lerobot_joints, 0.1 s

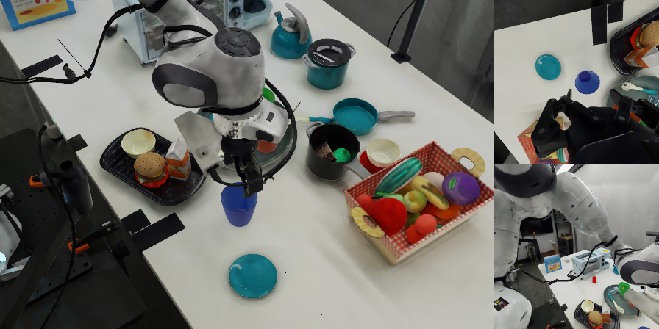R joints 33 21 -57 -133 29 142 -36, 464 -224 140, -1 0 -100, 18 98 0, 88. Camera 102 -756 982, 37 51 -78, 81 -58 0
{"j1.pos": 32.9, "j2.pos": 21.2, "j3.pos": -57.5, "j4.pos": -132.8, "j5.pos": 29.5, "j6.pos": 141.7, "j7.pos": -36.2, "grip.pos": 100}

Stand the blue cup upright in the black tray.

{"j1.pos": 32.7, "j2.pos": 21.4, "j3.pos": -57.2, "j4.pos": -133.0, "j5.pos": 30.0, "j6.pos": 142.0, "j7.pos": -36.3, "grip.pos": 100}
